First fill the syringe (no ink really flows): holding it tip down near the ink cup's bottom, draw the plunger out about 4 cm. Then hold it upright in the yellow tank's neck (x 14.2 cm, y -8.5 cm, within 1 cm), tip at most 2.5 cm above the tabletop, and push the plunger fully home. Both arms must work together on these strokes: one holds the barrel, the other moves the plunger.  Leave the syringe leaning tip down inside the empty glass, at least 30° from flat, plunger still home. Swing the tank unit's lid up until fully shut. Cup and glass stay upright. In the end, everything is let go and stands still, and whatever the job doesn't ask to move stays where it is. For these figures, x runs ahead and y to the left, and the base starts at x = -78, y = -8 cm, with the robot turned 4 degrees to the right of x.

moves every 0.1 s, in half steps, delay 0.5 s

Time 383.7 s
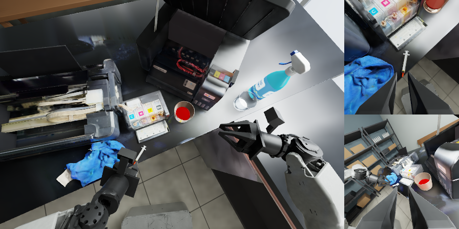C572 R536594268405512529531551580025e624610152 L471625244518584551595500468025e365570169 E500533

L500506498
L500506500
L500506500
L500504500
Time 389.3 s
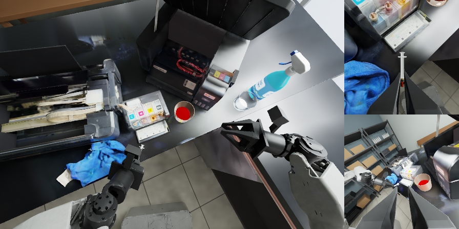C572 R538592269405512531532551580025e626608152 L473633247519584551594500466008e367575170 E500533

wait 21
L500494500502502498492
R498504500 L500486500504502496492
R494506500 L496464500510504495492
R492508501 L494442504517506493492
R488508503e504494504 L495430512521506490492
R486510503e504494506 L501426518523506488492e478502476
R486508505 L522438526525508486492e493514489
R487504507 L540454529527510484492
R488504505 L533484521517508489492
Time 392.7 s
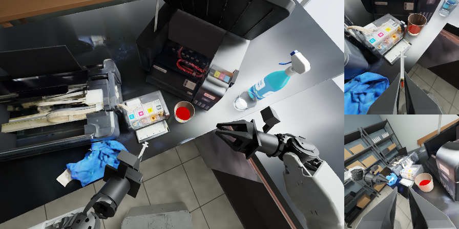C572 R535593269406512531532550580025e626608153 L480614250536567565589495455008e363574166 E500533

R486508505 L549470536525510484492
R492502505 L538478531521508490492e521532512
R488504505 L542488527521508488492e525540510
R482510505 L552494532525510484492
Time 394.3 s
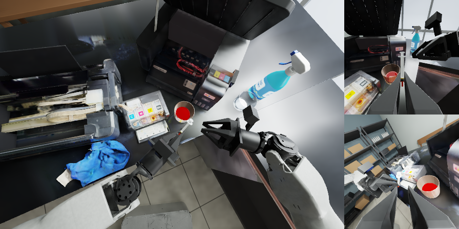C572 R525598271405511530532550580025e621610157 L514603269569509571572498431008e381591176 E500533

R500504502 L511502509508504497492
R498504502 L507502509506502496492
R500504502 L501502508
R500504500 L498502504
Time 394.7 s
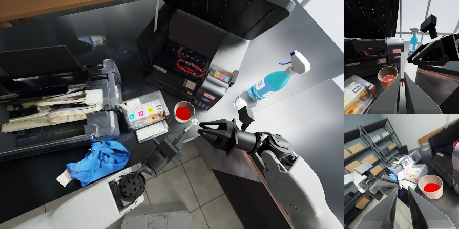C572 R524598271405512530532551580025e621610157 L516603271571505571571499429008e384592177 E500533

R500504500 L496500504
R498504500 L496500504
L496500504
L496500504
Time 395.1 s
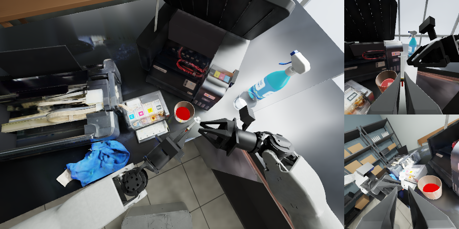C572 R524598271405512530532550580025e621610157 L518603271572502569569499428008e385593178 E500533

L496500502
L496502502
hold
R500504500
R500504500
R500504500
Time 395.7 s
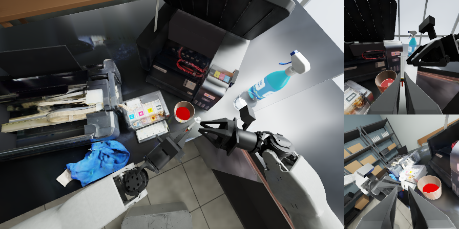C572 R524598271405512530532550580025e621610158 L518603271572502569569500428008e385593178 E500533

hold
R500504500
hold
R500504500
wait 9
R498504500
R496504502
R490504503
R484506505
R480506504
R480506504
R486506505
R486506505
R486506505
R488506503 L500504500
R490506501
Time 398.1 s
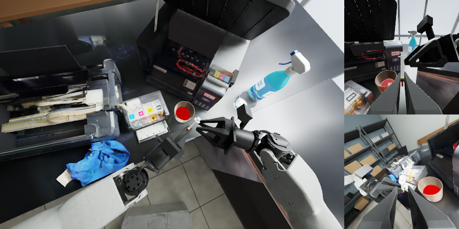C572 R521599272405511531532550580025e619610159 L518603271572502569569500428008e385593178 E500533

R492506501
R494506502500500498475
R496506502500500498475
R498504502500500500489
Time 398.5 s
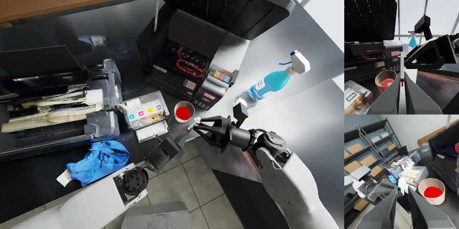C572 R519599273405511531532550580025e618611160 L518603271572502569569500428008e385593178 E500533

R498504500498500500493
R498504500498500500493
R500504500500500500493
R500504500
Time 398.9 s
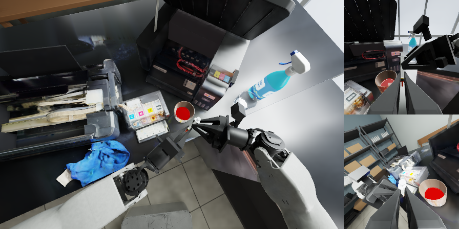C572 R518599273406512531532550581008e617611161 L518603271572502569569500428008e385593178 E500533

R498504500
R500504500
R500504500
hold
R500504500
R500504500
hold
hold
hold
hold
R500504500
R500504500
hold
hold
R500504500
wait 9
L500504500500500500508
hold
L500502498500500500516
L498504498500500500515
L487504487496504504514
L478504478490508505505
R498502506500502494493 L467502483481510509500
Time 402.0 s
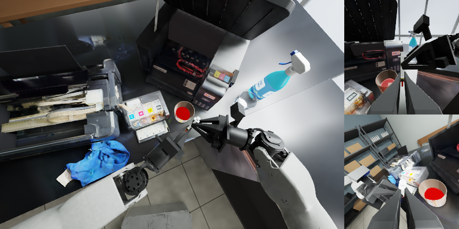C572 R518599273406512531532550580008e617611161 L518603272572502569569500428008e385593178 E500533

R497502512501504490493 L464500497479512510500
R492500523503506480493 L472492524479514512500
R489498535506508472493 L476488548477516514500
R485494543506510468493 L477488566477516516500
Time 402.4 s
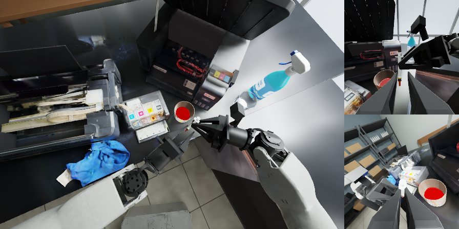C572 R518600274406512531533550580008e617611161 L517604268576507565565497424026e383591177 E500533

R484490547507510466493 L483484569477516514500e530470534
R484492547507510466493e486458551 L491484562475518514500e541474539
R484494547507508466493e486454551 L494490558473518512500
R489494545507510464493 L492500558473518514500
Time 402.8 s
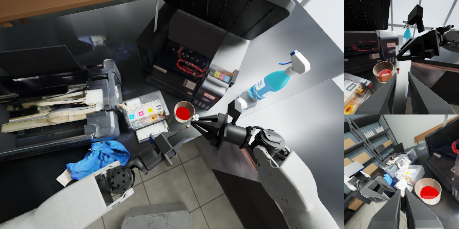C572 R518601278410524535543544579008e616609164 L512606270581523555558490419026e380586178 E500533

R494490548509512465493 L489492561475516514500
R488506531507510466493 L491486562477516514500
R487528519505508466493e490466531 L494484560479516514500
R491520509503504480493e505466518 L501488540489510509500
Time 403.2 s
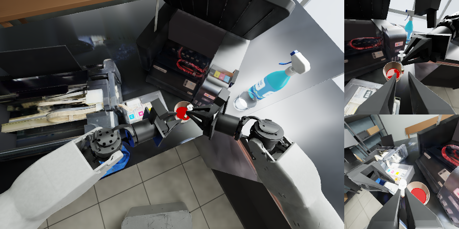C572 R514603287423547543559527576008e612602174 L508604283584541535546479414026e388578185 E500533

R498522504503502486493 L510496523496504506500
R511514513505506486493 L516510505496504502500
R509518509503506488493 L505518508
R500522500e510478505 L504516504
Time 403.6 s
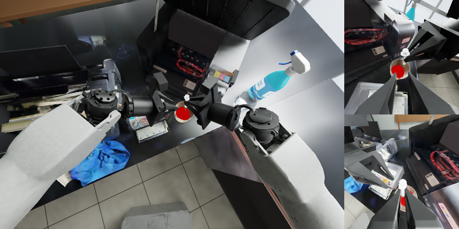C572 R513604294437559550568510573008e609597180 L505603292583552518538468413026e397571192 E500533

R500524500e516474503 L506514500
R502514502502500498493 L506514502
R511500511 L504516502
R510504507 L506514500
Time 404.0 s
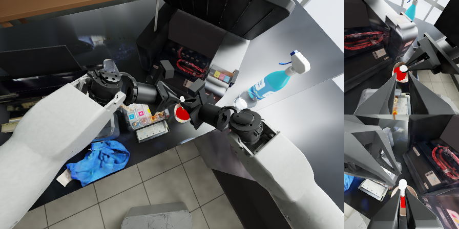C572 R513609294444564552570503571008e609594182 L508603295582555514537467413026e404567196 E500533

R504514500500500498493e510482503 L506514498
R502518500e510478505 L506514498e508518501
R506510502500502496493 L504514500e508518501
R507490511 L504514500
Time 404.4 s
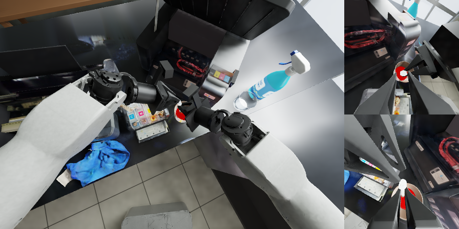C572 R511613294445565552570502571008e610591182 L508604296582555515537467413026e406568196 E500533

R504494504 L502508498
L502504498
L500506500
L500506500
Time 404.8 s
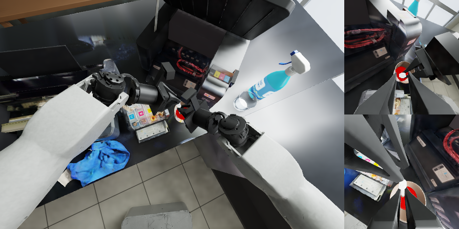C572 R511617294446566552570501571008e611589183 L509605296582555515537468413026e406569196 E500533

L502504498
L502504498
L500504500
L500504500
hold
L500504500
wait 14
R500504500 L502506500
R500506500 L502508500
R500510500 L504512500
R500514500e506486502 L506516502
R500512500e508482503 L504516502
R504510502 L506518500500500502494
R505496510 L506518502500500502494
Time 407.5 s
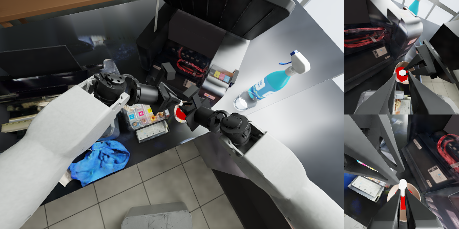C572 R512616294447566553571500571008e611588183 L509606296582555514537467413026e407570196 E500533

R504504506 L506516502
R502510502 L508514503
R500510500e506486502 L510514503
R500510502e506482504 L508514503
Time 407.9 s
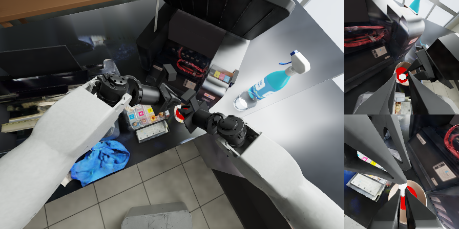C572 R511619293446567552570501571008e612587183 L510608296582555514537467413024e408571196 E500533

R504502502 L508512501
R504494506502500500494 L508512501
R504500502500500500493 L504510502
R502504502500500500493 L500508502
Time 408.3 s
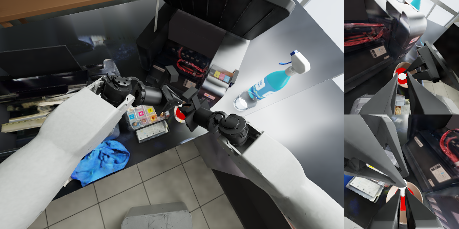C572 R511620294446566552570501571008e612586183 L512610297582555514537467413020e410572197 E500533

R500504500500500500493 L498506502
L498506502
L498504502
hold
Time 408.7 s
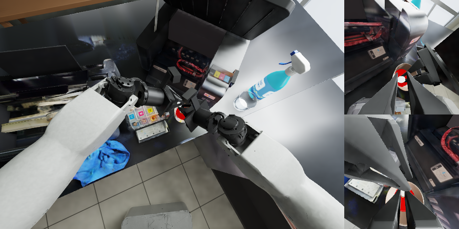C572 R512620294446566553570501571008e613584184 L513611297582555514537466413020e411572197 E500533

hold
L500506500
L498508502
L498510502
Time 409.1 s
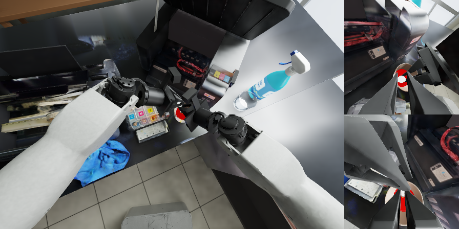C572 R512620294446566553571501571008e613584184 L513611297582555514537467413020e411573197 E500533

L498510500
L500508498
L500506498
L500504500
hold
R502504500 L500504500
L500504500
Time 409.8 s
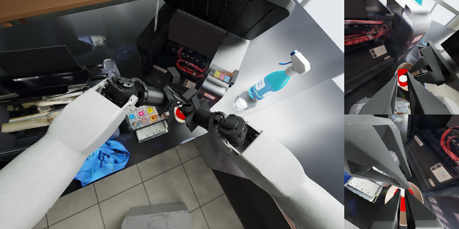C572 R512620294446566553571501571008e613584184 L513612297582556515538467413020e411573197 E500533

hold
L502504500
L500504500
hold
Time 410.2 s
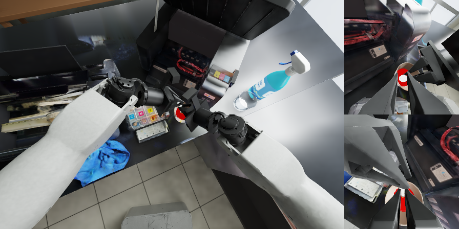C572 R512620294446566553571501571008e613584184 L513613297582555514537467413020e412573197 E500533

hold
hold
hold
R498504500
R498504500
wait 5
R500504500
hold
hold
hold
hold
L500504500500500500479
L500504500500500500479
L500504502500500500489
L500504500500500500489
L498504502500500500489
L498498502
L498492504
L496484506
